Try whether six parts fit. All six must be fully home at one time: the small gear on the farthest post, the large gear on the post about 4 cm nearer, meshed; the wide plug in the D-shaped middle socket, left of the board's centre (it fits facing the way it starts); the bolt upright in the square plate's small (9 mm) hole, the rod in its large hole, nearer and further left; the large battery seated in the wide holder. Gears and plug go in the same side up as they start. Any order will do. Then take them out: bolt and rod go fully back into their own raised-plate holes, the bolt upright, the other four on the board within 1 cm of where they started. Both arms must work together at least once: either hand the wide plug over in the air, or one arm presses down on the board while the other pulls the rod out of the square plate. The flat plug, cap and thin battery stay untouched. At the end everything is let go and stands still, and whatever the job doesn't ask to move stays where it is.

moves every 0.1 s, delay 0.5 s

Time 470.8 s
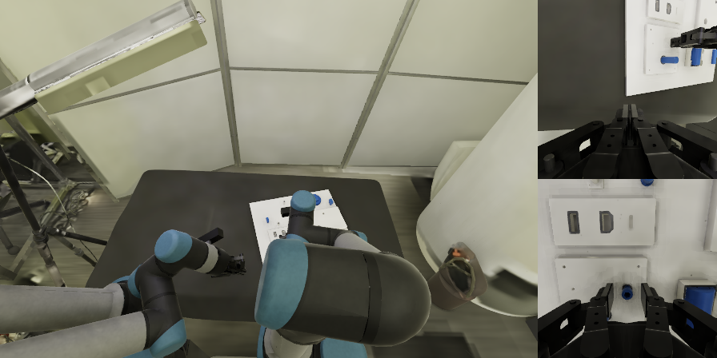C549 R529731366501600500597499522032 L482703330552585512582447520001

R501500500500500500489
R501499500500500500489
R500499500500500500489
R500499500
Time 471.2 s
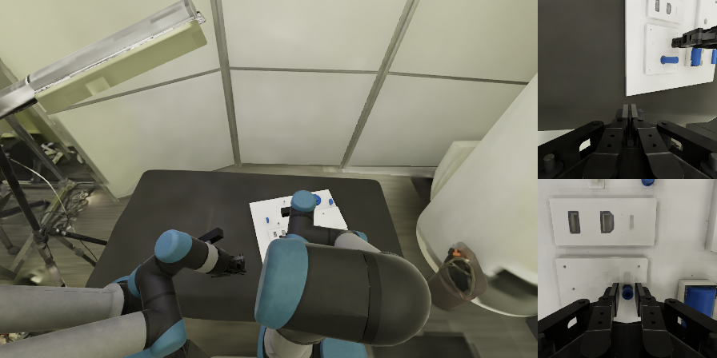C549 R529731366500600500597500522011 L482703330552585512582447520001

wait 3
R500497501
R500495501
R500492502
R500489502
R502484504
R504480506
R517481521497500501490
R530483536493500502490
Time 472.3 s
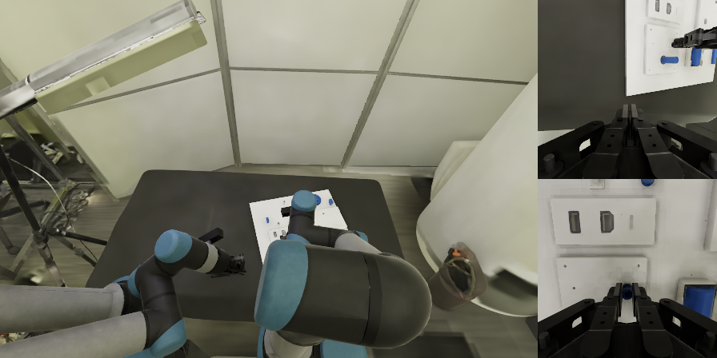C549 R529730366500600500597500522011 L482703330552585512582447520001

R545488553488500504490
R556493566485500505490
R563496574483500506490
R568499578483500507490
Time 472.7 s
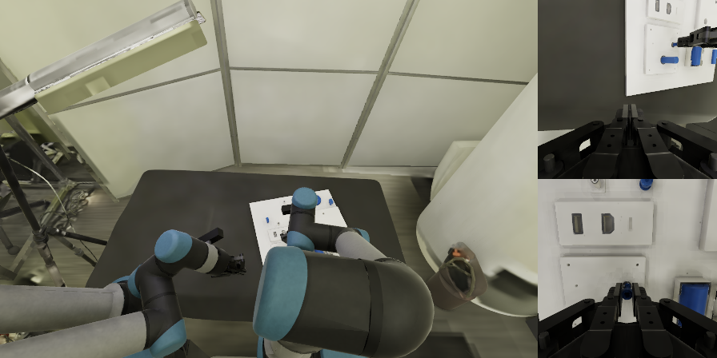C549 R530727367500600499597500522011 L482703330552585512582447520001

R566500576483500507490
R564501572484500507490
R555503562485500506490
R548505553487500505490
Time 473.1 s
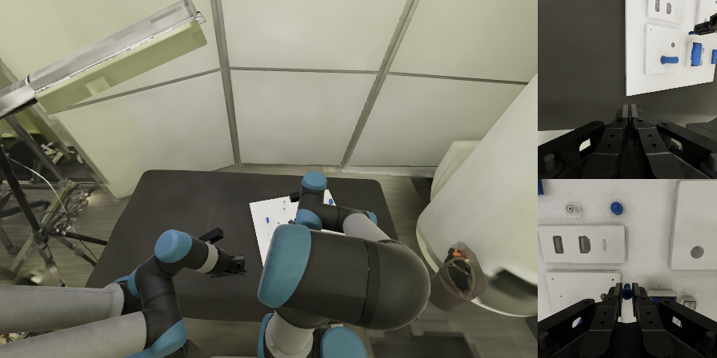C549 R540724380497599489597505522011 L482703330552585512582447520001

R535509539491500503490
R525512528494500502490
R516511517497500501490
R509509510
